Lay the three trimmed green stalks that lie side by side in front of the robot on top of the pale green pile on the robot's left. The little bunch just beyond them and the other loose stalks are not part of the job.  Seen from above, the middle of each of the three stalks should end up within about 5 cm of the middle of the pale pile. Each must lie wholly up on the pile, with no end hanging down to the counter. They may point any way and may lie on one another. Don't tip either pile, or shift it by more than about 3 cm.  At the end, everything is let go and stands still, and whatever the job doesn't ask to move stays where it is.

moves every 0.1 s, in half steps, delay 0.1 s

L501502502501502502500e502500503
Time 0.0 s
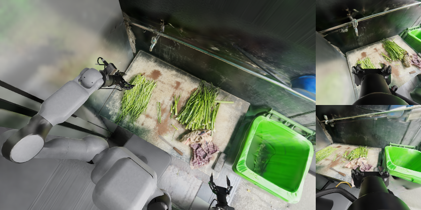C576 R592780215520558579597497477088e505753101 L458747348546583533562497422088e379653252

L505508504502506506500e509496508
L512516506507514512500e518492521
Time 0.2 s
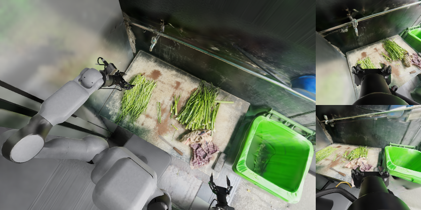C576 R592780215520558579597497477088e505753101 L459748348545583532561498421088e380652252

L519526508509522518500e529490531
L526536505510530523500e537488539
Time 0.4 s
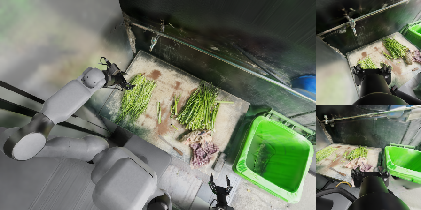C576 R592780215520558579597497477088e505753101 L460750349542585532555505416088e382652255

L532544506511536527500e547488549
L540552503512542529500e552490556
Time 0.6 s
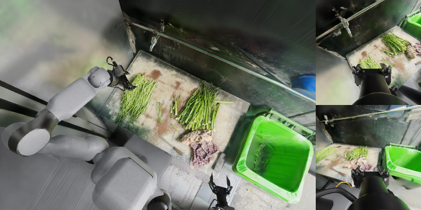C576 R592780215520558579597497477088e505753101 L462753349539587531546511412088e385651259

L547560499511550532500e558494564
L553570490510556533500e564498572
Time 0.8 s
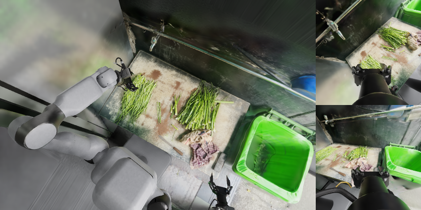C576 R592780215520558579597497477088e505753101 L467760350532590529524522405088e392650266

L560578483507560532500e570504575
L561586474504564532500e572512578
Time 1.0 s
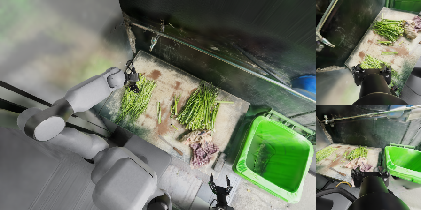C576 R592780215520558579597497477088e505753101 L471765349529592527507526404088e397650271

L563592467503568530500e574518582
L563596457502570529500e573526580
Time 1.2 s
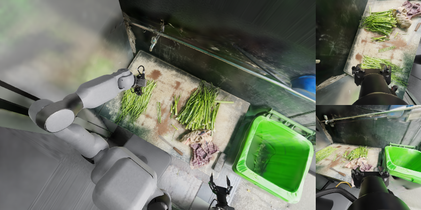C576 R592780215520558579597497477088e505753101 L476774347524594523481527406088e404651279

L559598448499572528500e573534580
L555598441497572525500e571542577
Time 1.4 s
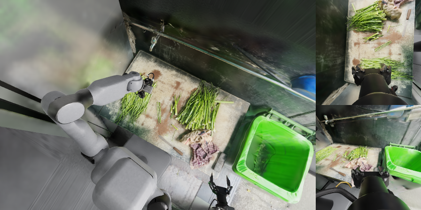C576 R592780215520558579597497477088e505753101 L483785342517597517448524418088e413655289

L550596437494570522500e568548574
L545592433493566520500e565552569
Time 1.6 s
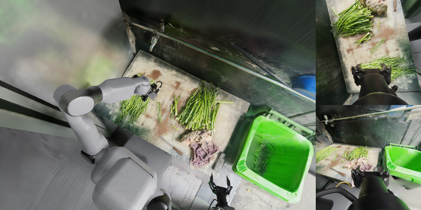C576 R592780215520558579597497477088e505753101 L488795336513598512427518434088e420659296

L542586436493562518500e561556564
L537580437491558514500e553558557
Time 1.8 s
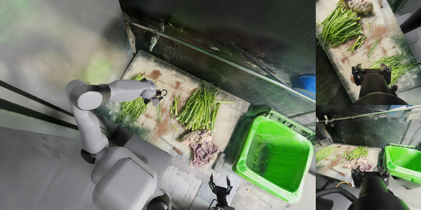C576 R592780215520558579597497477088e505753101 L492803330508599508413511452088e426665303

L531572441491552512500e547556549
L526562448494546509500e540552543
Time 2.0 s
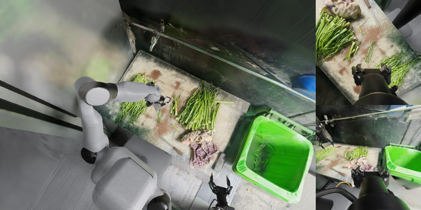C576 R592780215520558579597497477088e505753101 L495810325505600504405506469088e430670308

L522552453495538506500e534546535
L520542460494530505500e528540527
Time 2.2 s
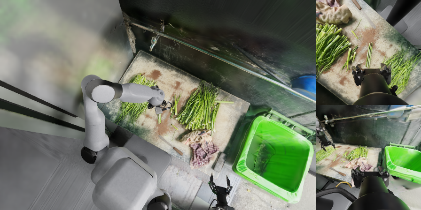C576 R592780215520558579597497477088e505753101 L497816321503600502402503483088e434674311

L514530472496522505500e520530520
L508518484498514501500e511518512
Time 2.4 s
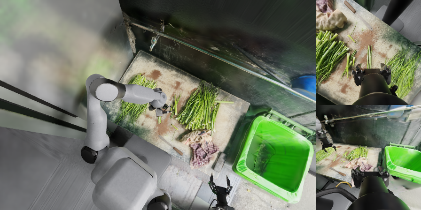C576 R592780215520558579597497477088e505753101 L498819318501600501400501491088e436677313

L506506491e504506505
L499502496
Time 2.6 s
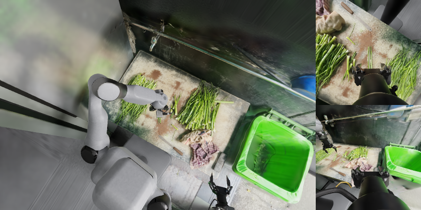C576 R592780215520558579597497477088e505753101 L499820317502600501400502494088e436678314

hold
hold
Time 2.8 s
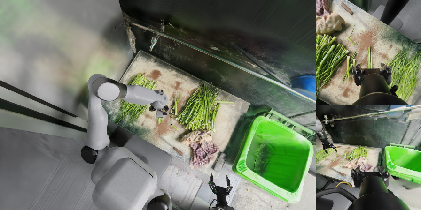C576 R592780215520558579597497477088e505753101 L499820317502600501400502494088e436679314

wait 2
L502520499498500501494
L502534499498498501494
L500530500501498502488
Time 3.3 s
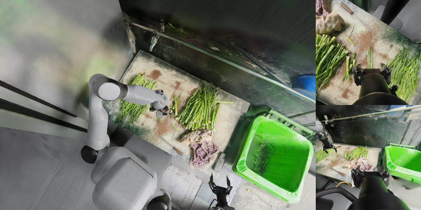C576 R592780215520558579597497477088e505753101 L499822317502600500400501494085e437680315

L498524504501500502488
L500522503500500500488e497526520
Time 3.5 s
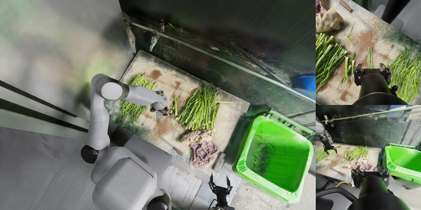C576 R592780215520558579597497477088e505753101 L499825317501600500400501493076e438682316

L498522501500500500488e491530522
L502518499500498500488
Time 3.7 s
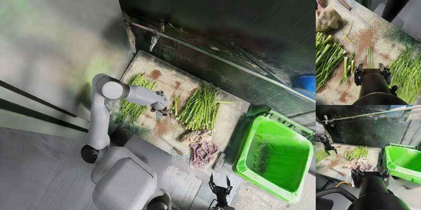C576 R592780215520558579597497477088e505753101 L499827317501600500400501494069e438684318

L502514499500500500488
L503510500500500500488
